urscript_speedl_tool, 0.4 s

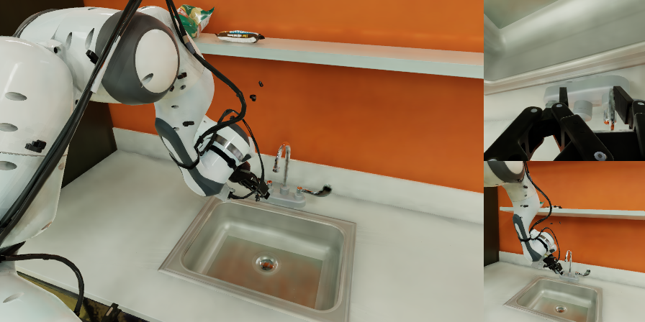R 58 597 778, 55 81 22, -63 22 75, 50. Camera 786, 0 53 85, 100 0 0

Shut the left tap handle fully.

speedl(in_tool([0.001, 0.001, 0.001, 0.00, 0.00, -0.01]), a=5)
rq_move(110)
